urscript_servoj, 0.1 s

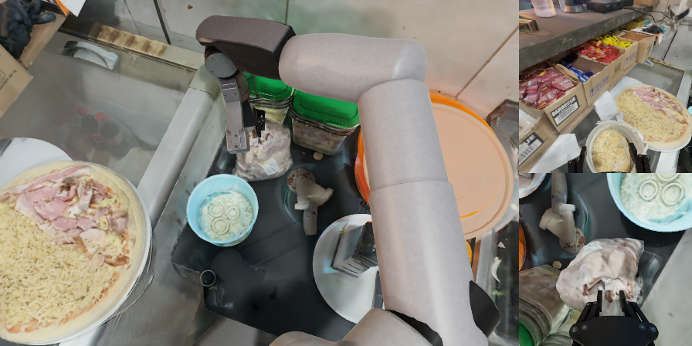R joints 96 41 -129 -58 14 -36 74, 452 -360 125, -21 -8 -97, 65 73 -20, 27. L joints 73 64 -100 -116 -69 56 -43, 365 421 451, 74 -33 -59, -40 -92 1, 70. Camera 123 -92 885, 29 -25 -92, -67 -74 0
servoj([1.6715, 0.7087, -2.2551, -1.0188, 0.2411, -0.6225, 1.2900]) # right
rq_move(158) # right
servoj([1.2704, 1.1117, -1.7463, -2.0162, -1.2003, 0.9853, -0.7493]) # left
rq_move(0) # left

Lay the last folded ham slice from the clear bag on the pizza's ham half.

servoj([1.6575, 0.7056, -2.2560, -1.0099, 0.2388, -0.6206, 1.2811]) # right
rq_move(159) # right
